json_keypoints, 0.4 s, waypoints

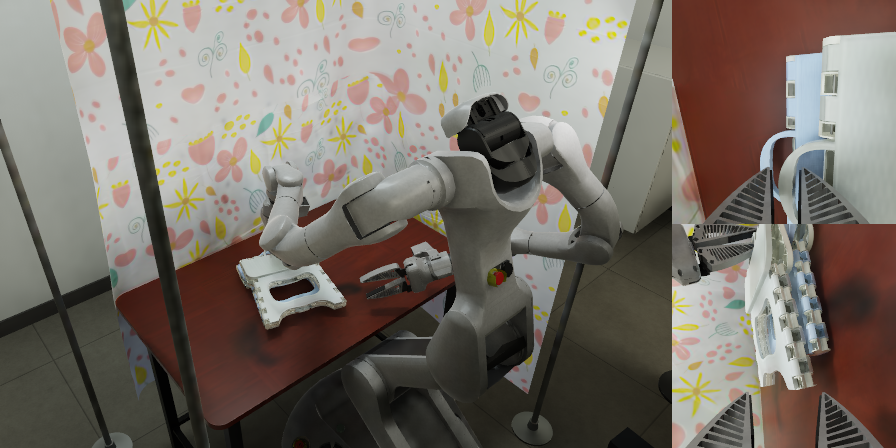R 310 -33 84, 54 79 -30, -13 -28 -95, 55. L 644 63 81, 35 -9 -93, -91 22 -36, 22. Camera -616 855 1175, 63 -53 -56, -64 -77 0
{"right": {"points": [245.6, -127.2, 119.8, 314.7, -22.2, 119.4, 304.9, -42.9, 47.9]}, "left": {"points": [601.9, 73.2, 192.8, 624.7, 67.6, 73.3, 662.7, 58.2, 88.3]}}

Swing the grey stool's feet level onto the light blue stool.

{"right": {"points": [245.6, -127.3, 119.9, 314.9, -22.1, 120.1, 304.9, -43.1, 47.4]}, "left": {"points": [597.7, 73.3, 200.9, 616.6, 68.6, 79.8, 662.4, 57.2, 98.0]}}
